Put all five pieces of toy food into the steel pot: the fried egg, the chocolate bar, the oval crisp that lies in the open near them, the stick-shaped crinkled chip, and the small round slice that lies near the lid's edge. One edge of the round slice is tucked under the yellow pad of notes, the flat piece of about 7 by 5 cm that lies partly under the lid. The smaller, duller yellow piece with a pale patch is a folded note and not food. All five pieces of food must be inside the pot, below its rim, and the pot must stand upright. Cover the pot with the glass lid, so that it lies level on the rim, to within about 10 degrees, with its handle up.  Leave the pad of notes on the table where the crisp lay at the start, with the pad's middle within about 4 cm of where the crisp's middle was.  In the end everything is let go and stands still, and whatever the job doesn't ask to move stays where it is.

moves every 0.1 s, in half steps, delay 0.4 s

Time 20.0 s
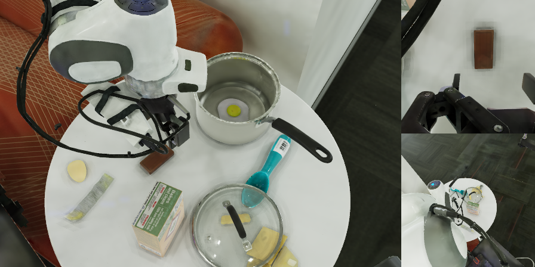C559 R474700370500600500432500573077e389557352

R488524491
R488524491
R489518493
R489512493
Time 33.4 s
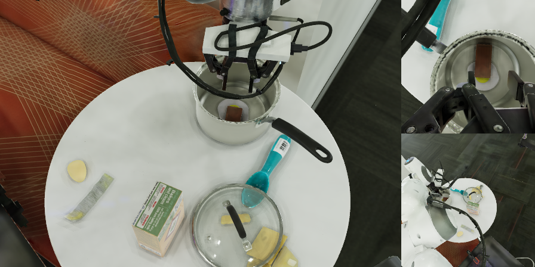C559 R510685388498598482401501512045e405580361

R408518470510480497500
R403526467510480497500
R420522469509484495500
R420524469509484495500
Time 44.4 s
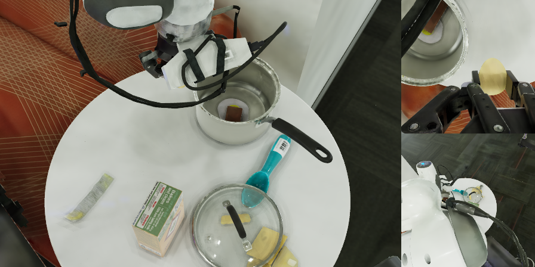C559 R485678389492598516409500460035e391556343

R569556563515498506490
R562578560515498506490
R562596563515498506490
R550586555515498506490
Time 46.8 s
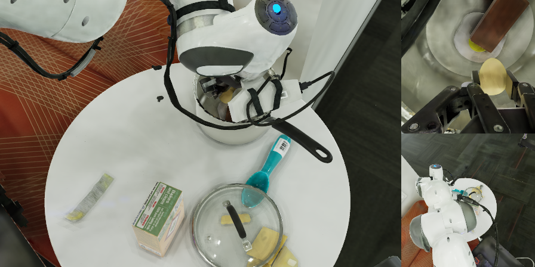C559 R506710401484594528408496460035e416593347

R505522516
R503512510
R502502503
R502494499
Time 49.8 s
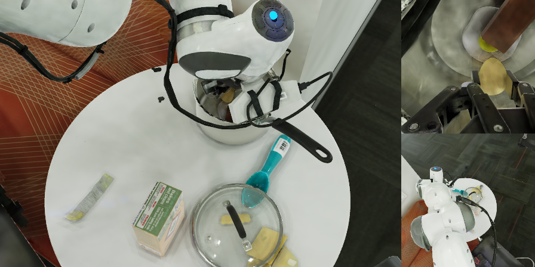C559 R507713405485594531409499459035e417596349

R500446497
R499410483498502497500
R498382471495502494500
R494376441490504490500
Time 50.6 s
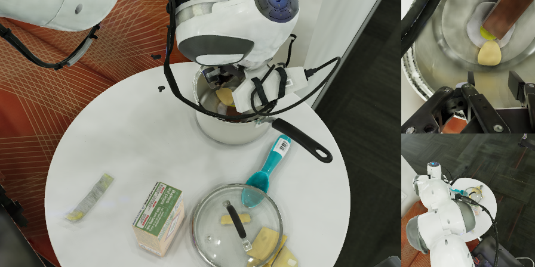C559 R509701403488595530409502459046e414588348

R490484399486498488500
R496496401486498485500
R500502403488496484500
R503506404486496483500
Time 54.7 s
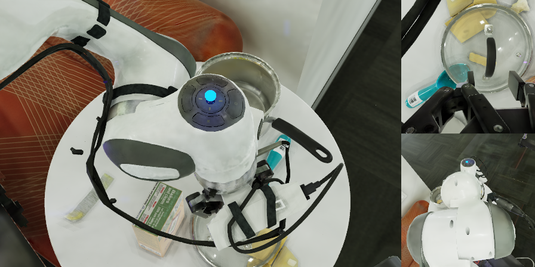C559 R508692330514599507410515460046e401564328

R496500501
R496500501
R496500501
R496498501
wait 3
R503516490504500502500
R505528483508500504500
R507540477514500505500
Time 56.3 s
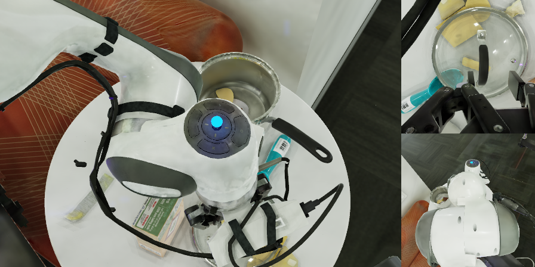C559 R507697325510599510409514461046e403567325

R513526507
R514524505
R515522506
R514516505
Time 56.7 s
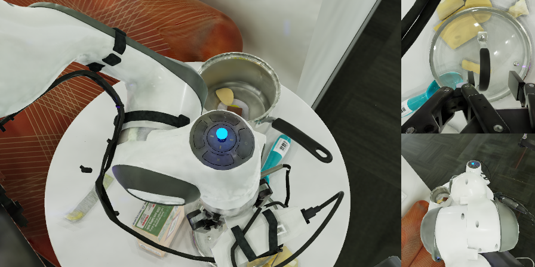C559 R507700327509599511409513460046e405569325

R515510503505502496500
R515506503503502495500
R515504503503502495500
R514504505503502495500
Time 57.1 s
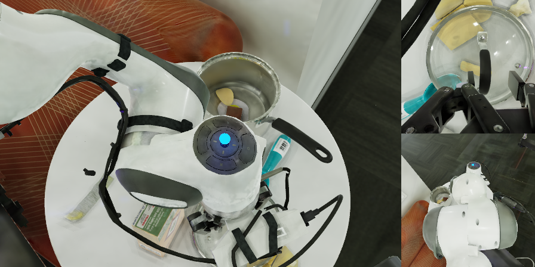C559 R507703327508599511409512460046e406571324

R511506504503502495500
R510506503
R508506501
R506504501
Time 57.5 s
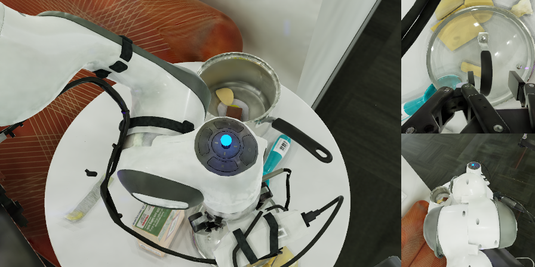C559 R508703327509599512409513460046e406572324

hold
hold
hold
hold
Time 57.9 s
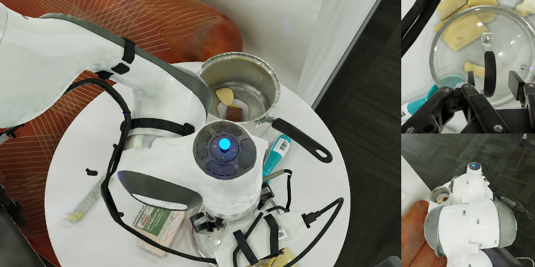C559 R509704327510599513409515461046e407572324

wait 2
R499498498500500500460
R499498498500500500460
R499498498500500500460
R500498500500500500466
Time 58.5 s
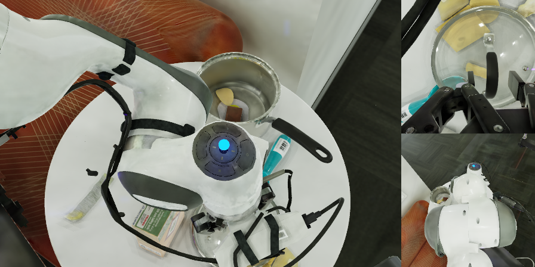C559 R509704327511599513409515461046e407572324

R498498501500500500476
R498500501501500502485
R498500501501500502486
R498500501501500502486
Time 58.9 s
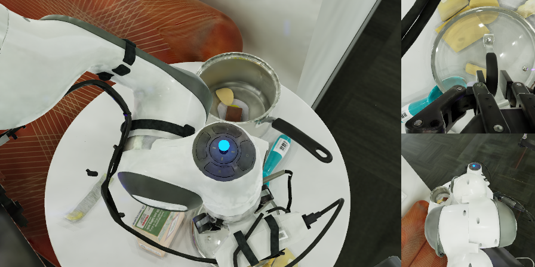C559 R509704327511599513409515461020e407572324

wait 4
R498472501
R498444501
R498398501498502501490
R497356500497504502490
R494326499495510504490
R489360499495510504490
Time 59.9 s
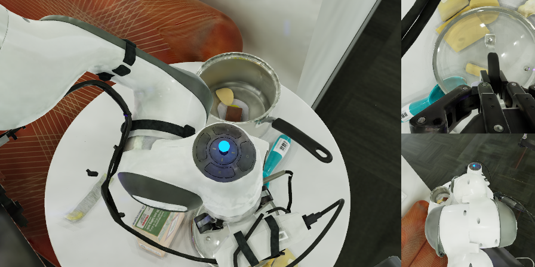C559 R509704327511598513409515462015e406572324

R485360497494512505490
R471368508491514507490
R459362519489516509490
R446378535488516507490
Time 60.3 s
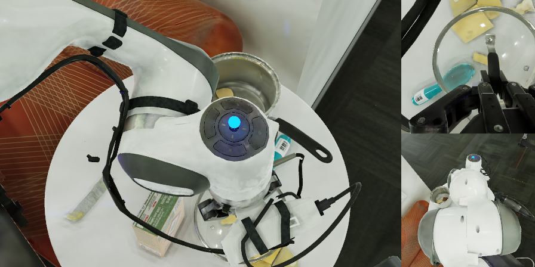C559 R511688328511598514409515462015e402566325

R436400548488516504490
R424424552488516504490
R431454531488512504490
R428474531488512504490
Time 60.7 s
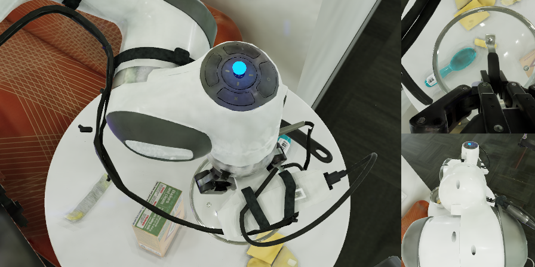C559 R509668332508599514406512467015e393558327

R423484532488514504490
R416488542488514504490
R432488533490512503490
R431486539490512500490
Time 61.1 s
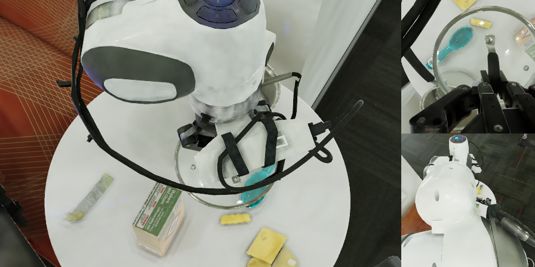C559 R502660342507599512405510471015e386552331

R431486539489512499490
R425490546489514499490
R439488535490512497490
R440496540491512495490
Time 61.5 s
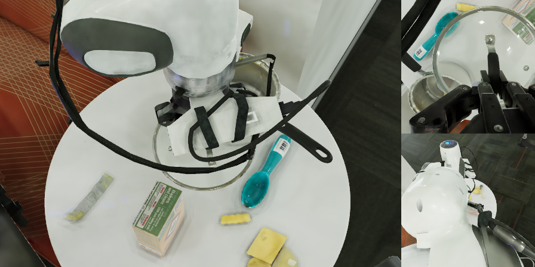C559 R494661349504599510404506474015e382549333

R441502541491512495490
R435510546491514495490
R446506535491512495490
R451520531491512495490
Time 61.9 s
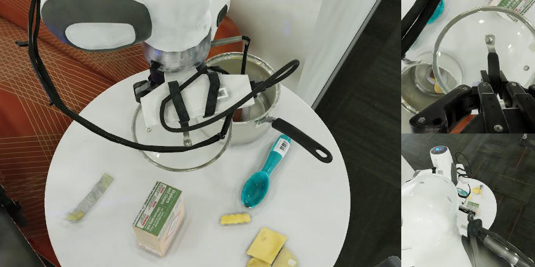C559 R485661358501600508403503478015e377546336

R455532527491512495490
R454548529491514495490
R465538520492510493490
R475552514492510493490
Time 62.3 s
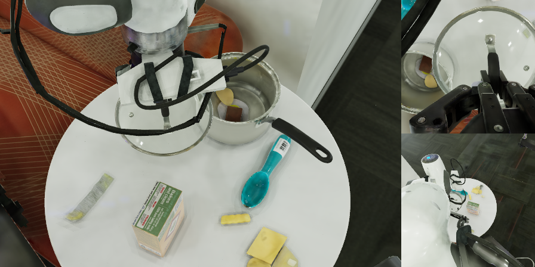C559 R477664367499600506402501482015e375545337

R487564505493512495490
R491582505492512496490
R496568501493510495490
R502572499493510495490
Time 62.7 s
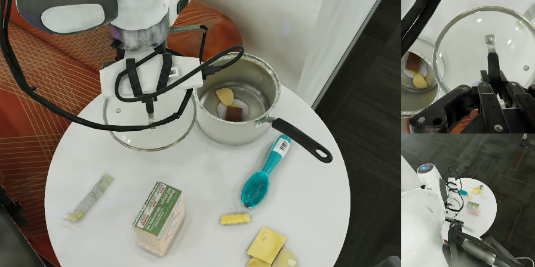C559 R471672372499600505401500485015e375546339

R505576496493510495490
R507580492493510495490
R507566492493508495490
R508560491492508493490
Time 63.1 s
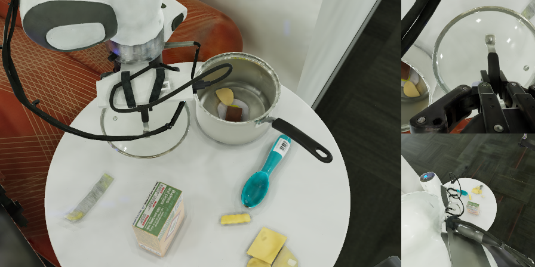C559 R469681373498600504401498489015e379548340

R509550493492506493490
R512542493494504492490
R513536495494504492490
R515528493494504492490
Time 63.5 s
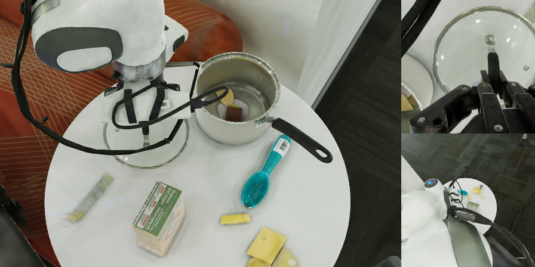C559 R468693373497600503400497492015e386552342

R515522493494504492490
R516518495495502494490
R516516495495502494490
R516514495495502494490
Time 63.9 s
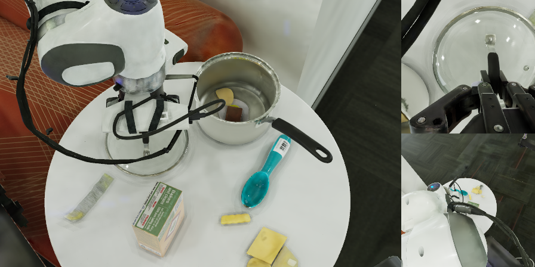C559 R467700373497600503400497493015e390555343

R516516495494502492490
R515510493494502492490
R515506493494502492490
R515500493495502494490
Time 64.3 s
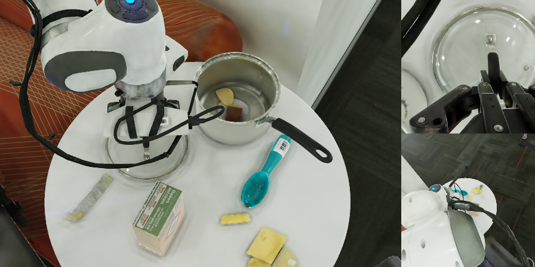C559 R467704373496600503400496494015e392557344

R515496493495502494490
R515496493495502494490
R514496492495502494490
R511496494495502494490
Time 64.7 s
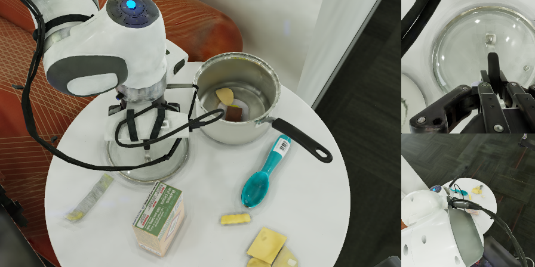C559 R468706373496600503400497493015e393558344

R508498497
hold
hold
hold
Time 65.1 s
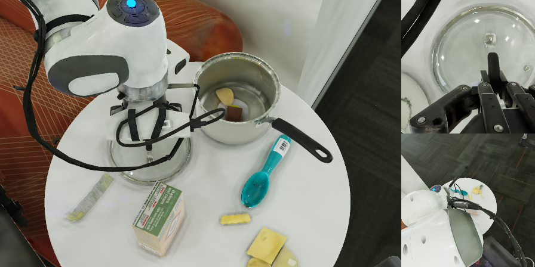C559 R469706372498600501400498494015e393558345

hold
hold
hold
hold
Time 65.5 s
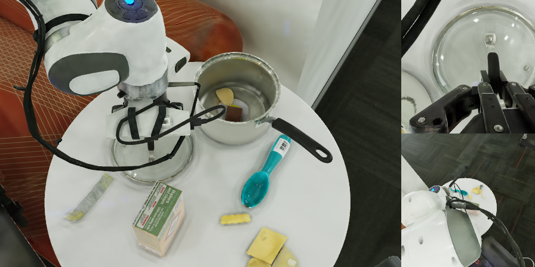C559 R470706372500600500400500494015e393558345

hold
R497498500500500500525
R497498500500500500525
R497494500500500500524
R496492501500500500515
R498464497500502500506
R499436496501504502500
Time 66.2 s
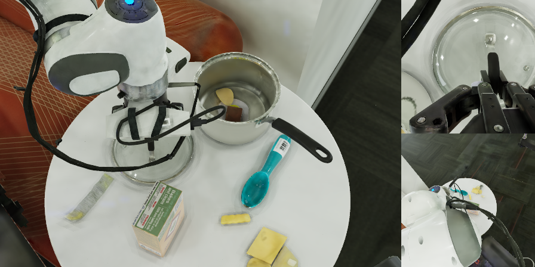C559 R470706372500600500400500495024e393558345

R503416488500522503500
R501408479499538506500
R507416469501550507500
R513430467501554507500
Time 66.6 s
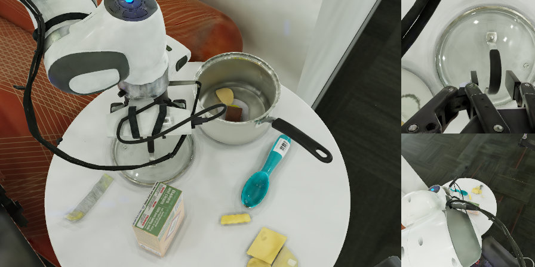C559 R471703372502600501400502495039e391557345

R520452464502556506500
R527470463503558508500
R532490463503558508500
R535502460503558510500
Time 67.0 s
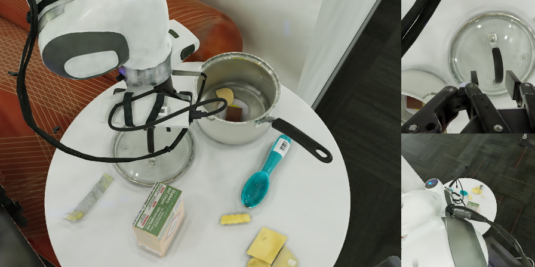C559 R474692369503600500401503512039e386553343

R539514462503558510500
R543526464505558509500
R547534466503558508500
R547540466503558508500
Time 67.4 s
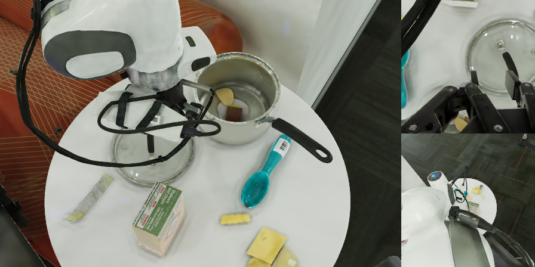C559 R480686362504600499408504539039e385552341

R547544469503558508500
R547544469503558508500
R548544470503558508500
R549544469503556508500
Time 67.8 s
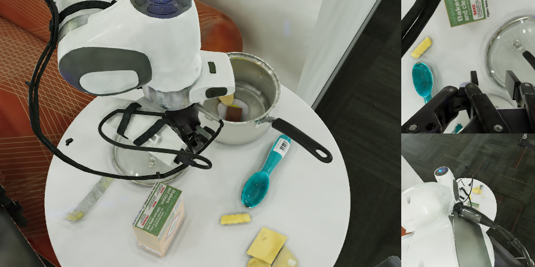C559 R486687354504600499423503564039e389554341

R548546470503556508500
R547548469505558509500
R547550469505558509500
R547550469505558509500
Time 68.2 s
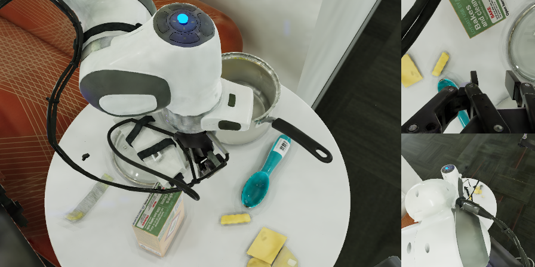C559 R494692347504600499448503585039e395559342

R535540483503540508500
R529542488503528508500
R524542492503518508500
R519540492505514506500
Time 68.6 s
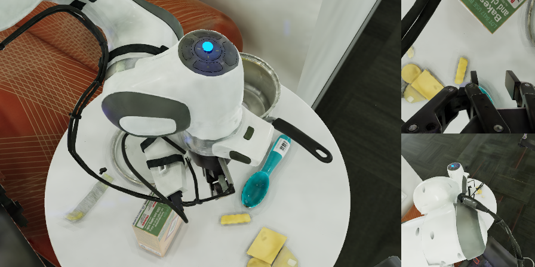C559 R500696341503600499471502596039e400564342

R519538492506512508500
R515536493506510508500
R513532495506508508500
R512530496506508508500
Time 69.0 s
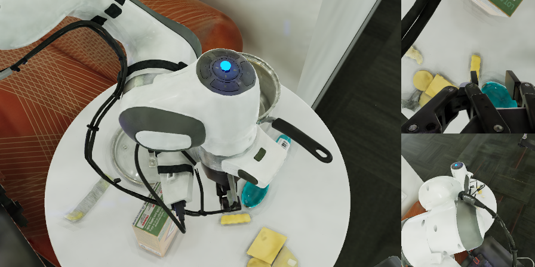C559 R504700337503600498485503599039e404569343

R510528497506508508500
R509528498506508508500
R506526498506506508500
R503522500506506508500
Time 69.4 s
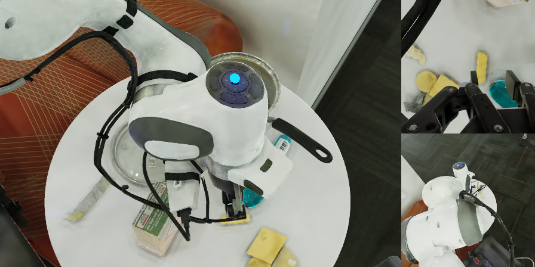C559 R507704335503600498488503599039e407573343

R500518503506504508500
R498516507506504508500
R496514508506502508500
R495514507506502508500
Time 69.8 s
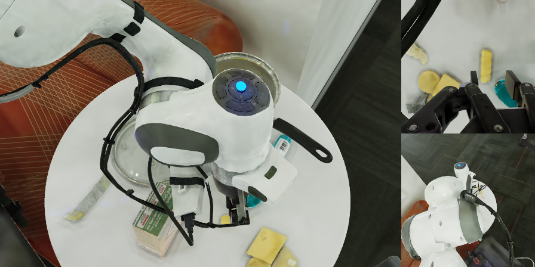C559 R509706334503600498491503600039e409575342

R495514507505502506500
R497512505504502505500
R500508503
R500504503
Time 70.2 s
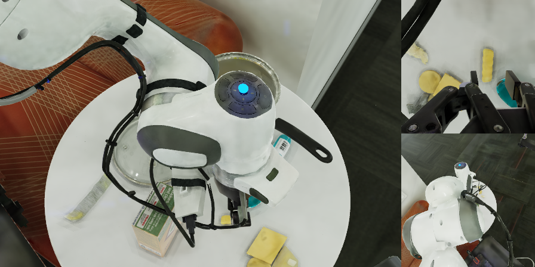C559 R509706334502600498492502600039e409576342

hold
hold
hold
hold
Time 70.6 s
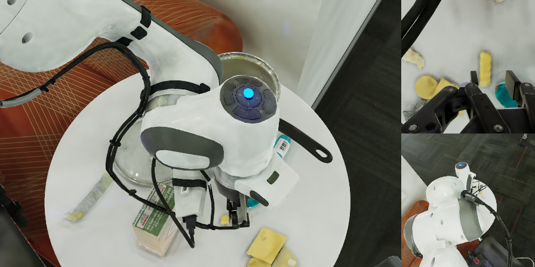C559 R508708335500600499493501600039e410577342

hold
R496516498
R496530498
R493542498500498500500
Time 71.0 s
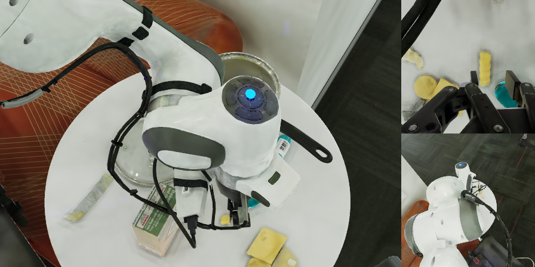C559 R509708335500600500493500600039e410578342

R496544498
R502540499
R508534501
R511528501502500493500
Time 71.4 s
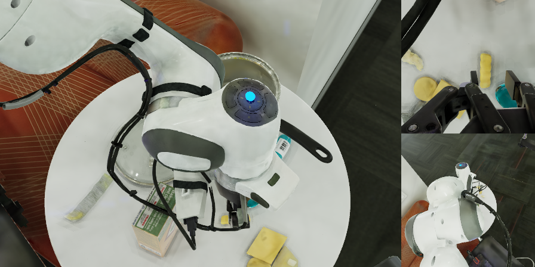C559 R508709334499600500492500600039e410578342

R512526503502500493500
R511524501501498494500
R511524501501498494500
R512518503499500493500
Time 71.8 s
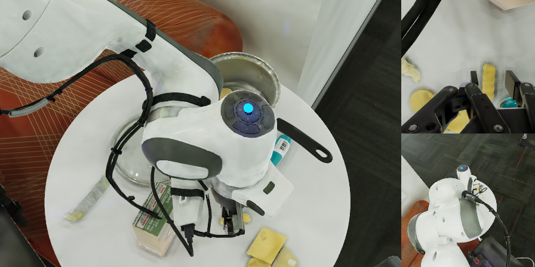C559 R506715334497600500492500600039e412581342

R512514503499500493500
R512508503499500493500
R512506503501500494500
R512504503501500494500
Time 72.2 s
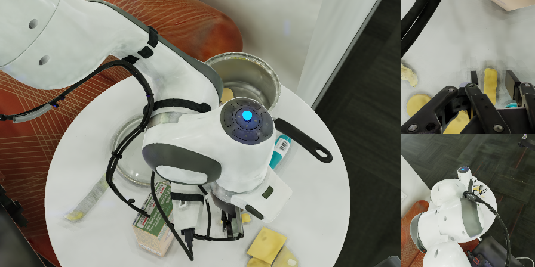C559 R506718334497600500491500600039e413582342

R512504503501500494500
R510504503
R506504501
R503504500
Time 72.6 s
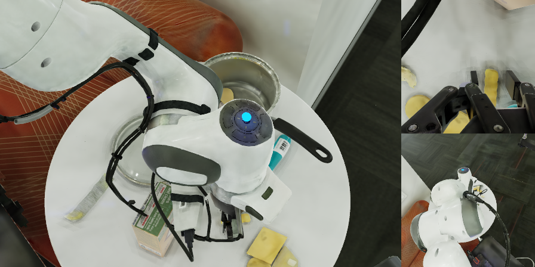C559 R506718334497600500491500600039e413583342

hold
hold
hold
hold
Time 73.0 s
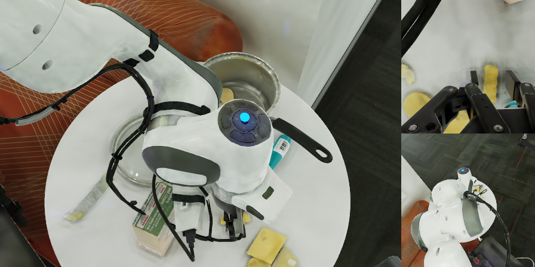C559 R507719334500600500491500600039e413583342

R500498500500500500461
R500498500500500500461
R500498500500500500465
R497498500500500500474
R497500500500500500483
